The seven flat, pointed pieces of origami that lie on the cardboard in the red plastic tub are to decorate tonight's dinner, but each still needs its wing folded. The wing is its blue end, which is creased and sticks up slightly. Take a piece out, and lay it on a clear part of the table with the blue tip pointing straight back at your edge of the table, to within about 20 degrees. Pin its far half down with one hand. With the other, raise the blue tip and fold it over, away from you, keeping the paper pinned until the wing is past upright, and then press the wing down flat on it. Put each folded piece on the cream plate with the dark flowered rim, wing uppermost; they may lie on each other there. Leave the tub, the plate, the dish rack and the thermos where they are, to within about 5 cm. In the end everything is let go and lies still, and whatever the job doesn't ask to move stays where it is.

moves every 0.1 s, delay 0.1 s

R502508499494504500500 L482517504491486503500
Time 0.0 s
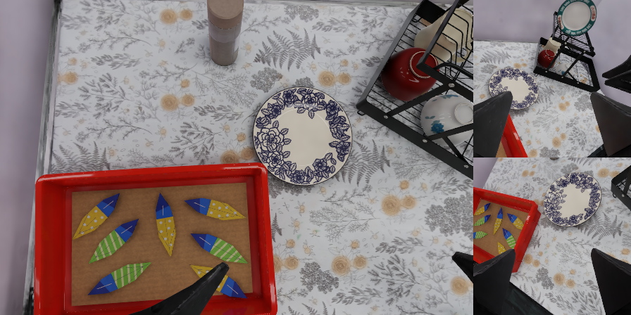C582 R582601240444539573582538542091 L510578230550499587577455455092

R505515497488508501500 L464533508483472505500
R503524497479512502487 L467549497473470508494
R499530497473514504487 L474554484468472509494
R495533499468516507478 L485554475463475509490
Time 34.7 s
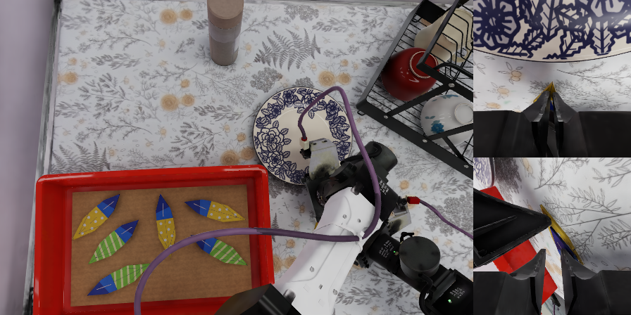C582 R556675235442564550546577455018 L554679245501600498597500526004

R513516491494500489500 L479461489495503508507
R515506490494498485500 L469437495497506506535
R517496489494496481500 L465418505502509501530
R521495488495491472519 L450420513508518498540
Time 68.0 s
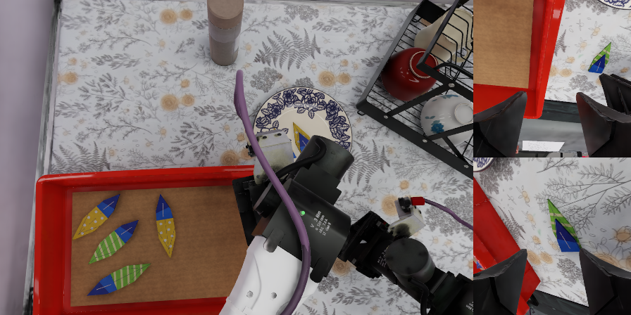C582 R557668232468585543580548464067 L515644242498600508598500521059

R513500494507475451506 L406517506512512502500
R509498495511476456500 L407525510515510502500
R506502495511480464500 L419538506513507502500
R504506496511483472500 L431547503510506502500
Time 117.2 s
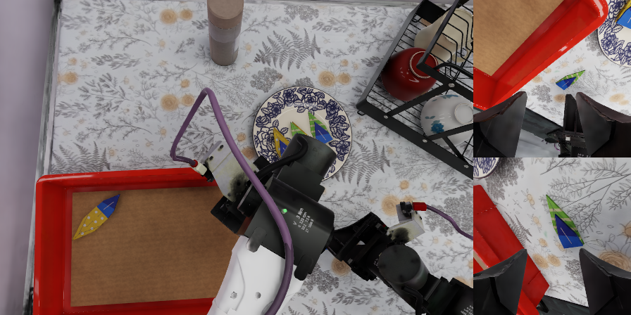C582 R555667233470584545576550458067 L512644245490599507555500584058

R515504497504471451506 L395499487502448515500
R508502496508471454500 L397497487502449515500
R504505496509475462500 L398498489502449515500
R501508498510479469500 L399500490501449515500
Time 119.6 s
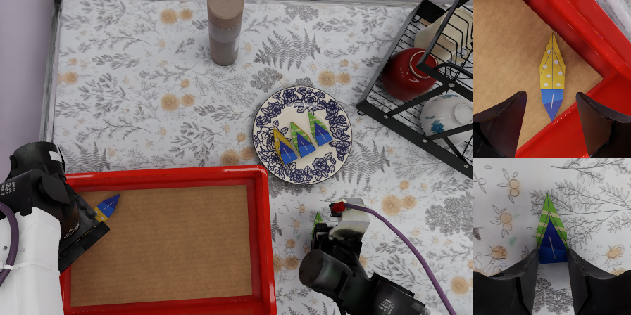C582 R554677230501586551600500498034 L435665239473591470429502570058

R508510497498500495490 L501498499
R508510497498500495490 L501498499
R507510497498500495490 L501498500
R507510497498500495490
R507510497498500495490
R507510498498500496490
R507510498498500496490
R507510497498500496490
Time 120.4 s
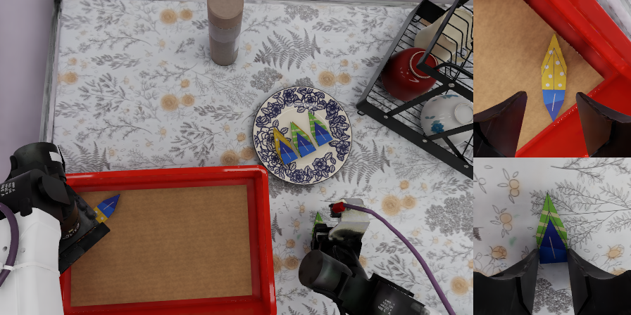C582 R554677230501586551600500498034 L435664239473591470429502570058

R507510497498500496490
R507510497498500496490
R507510497498500496490
R514501493496498492490 L499503503501500501500
R520493489493497489490 L496506506503500501500
R512469498495493491490 L496513505
R502446508496488495490 L496519505
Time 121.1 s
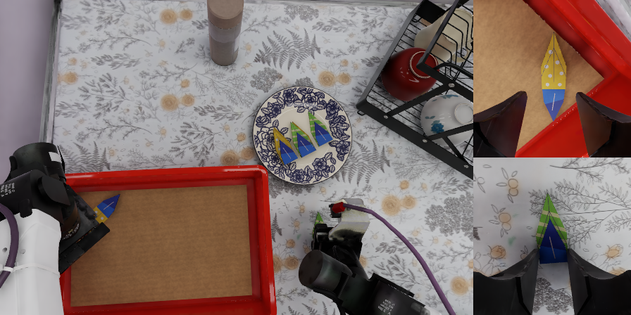C582 R556677229505587549600495500034 L435665239472592471429501571058

R491438533498484501490 L497522504501500501500
R484438555501481507490 L498522505
R492455573500479506490 L498521506
R497472581499477503490 L498522504
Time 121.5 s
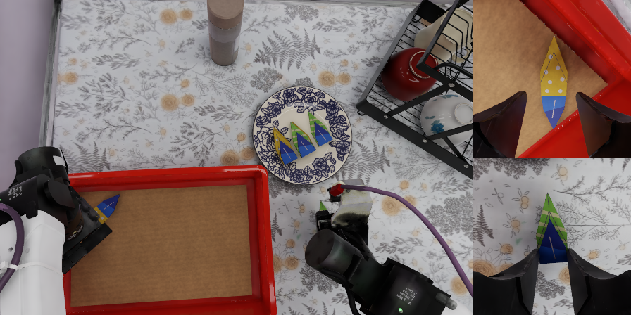C582 R555663242498588548599496512034 L435669238472592471429501571058

R496487587498475502490 L498521504
R494494589498475502490 L499521504
R490493589501477505490 L500520502499500500500
R487490587505479507490 L501520500
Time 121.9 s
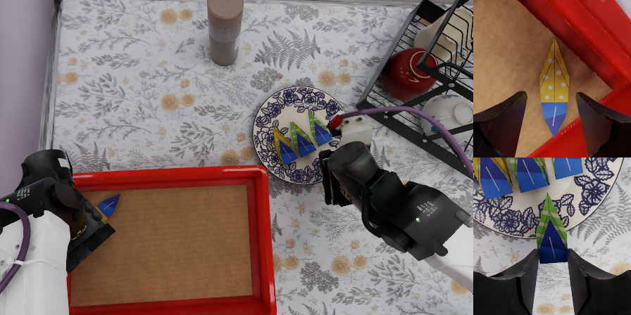C582 R556664270491589544596496527034 L435673238472592472429500571058

R488497567505484506490 L502519498497500499500
R491506549505487505490 L502518497497500498500
R493512525502491504490 L501512500498500499491
R493513512502493504490 L500508501499500499491
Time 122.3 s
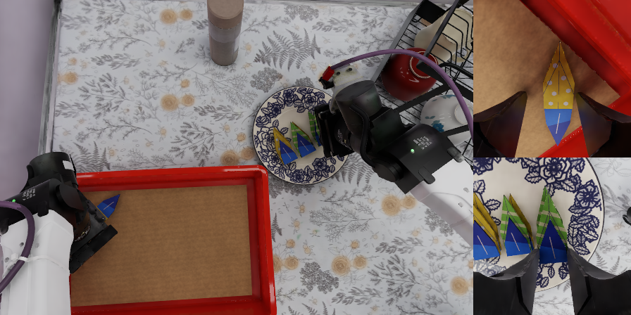C582 R557670286486589543593497536034 L435674237472592471429501571057

R492504510503495505490 L500507502499500499482
R493499509504497505490 L500507502499500499489
R494495509504497505514 L500508501499500499482
R495494508503498504510 L501509501498500499489
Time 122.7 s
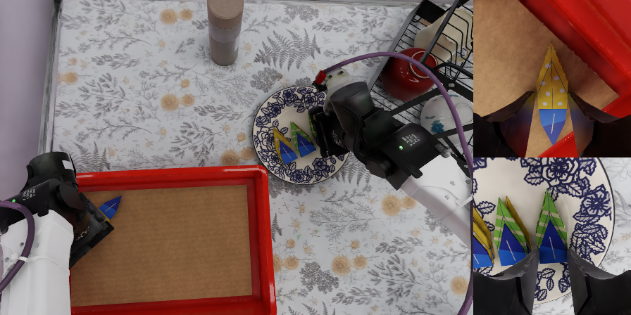C582 R556673287485589543592497539035 L435674238472592471429501571037

R496494507502498504508 L501509501498500499492
R495491508503498504500 L501509501498500499495
R495491508503498504500 L501509501498500499495
R495491508503498504500 L501509501498500499495
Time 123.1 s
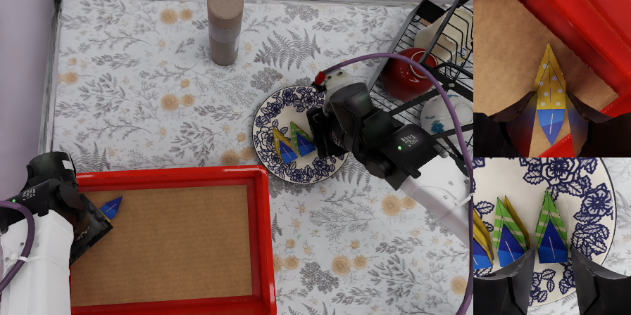C582 R556674287484589543592497539044 L435674238472592471429501571034

R495492507502498504500 L501509500498500499505
R496492506502499503500 L501509500
R497493505502499502500 L501509501
R498493505 L501509501
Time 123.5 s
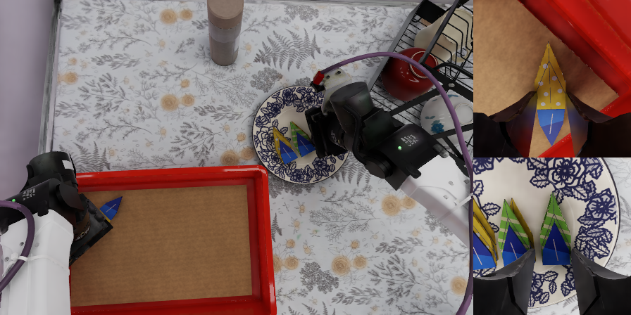C582 R555673287481588543591499541044 L435675238472592471429501571034

R499493504 L501509500
R499494503 L501509500
R499494503 L501509500
R499494503 L501509501
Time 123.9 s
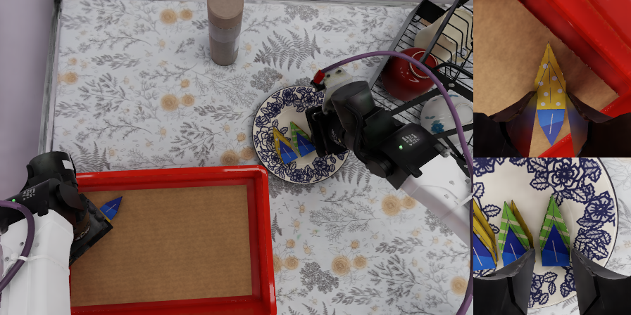C582 R555673288481588543591499541044 L435675238472592471429501571034

R499495502 L501509500
R500498500 L501509501
L501509500
L501509500
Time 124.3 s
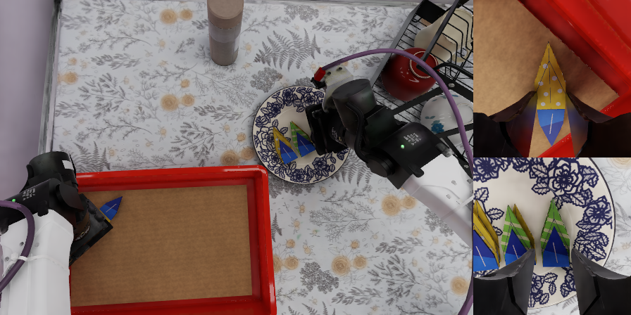C582 R555672288480587544591500541044 L435674238472592471429501571034

L501509500
L501509501
L501509501
L501509501
L501508500
L501509500
L501509500
L501509501
L501509501
R505495493497501498500 L505499493495500497500
R508489488494501497500 L508490485491501496500
R504470494497501498500 L512468486492504496500
R498451504502501502500 L514447488493507496500
R495450506506501504500 L525431500500517499500
R498463500506501504500 L538422506505526501500
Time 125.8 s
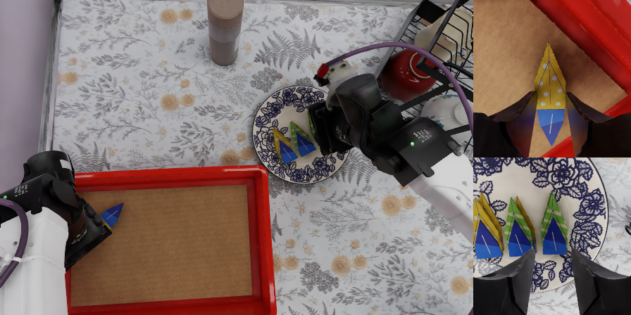C582 R554663289480587545591500541044 L437665235474590466432508573034

R512480472501502502500 L564436504505539501500
R522490451498503501500 L579452501503546501500
R531495426494507503500 L588474496501551501500
R528492415492510508500 L589489493499553501500
